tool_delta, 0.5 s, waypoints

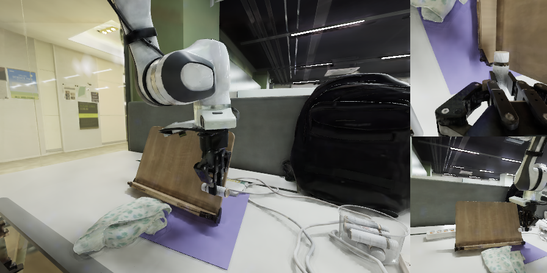R 30 190 419, 6 99 10, 60 -11 79, 22. Camera 303, 0 13 99, 100 -2 0

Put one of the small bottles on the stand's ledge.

R569485511496499498478
